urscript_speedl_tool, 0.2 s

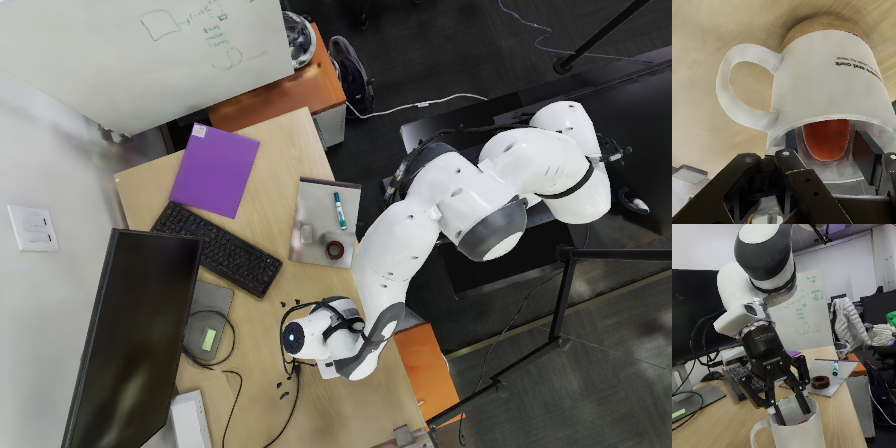R 65 1021 -273, 46 85 -25, 47 1 88, 46. Camera 1126, 0 100 9, 100 0 0

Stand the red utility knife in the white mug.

speedl(in_tool([-0.118, -0.006, -0.186, 0.01, 0.00, 0.00]), a=5)
rq_move(121)
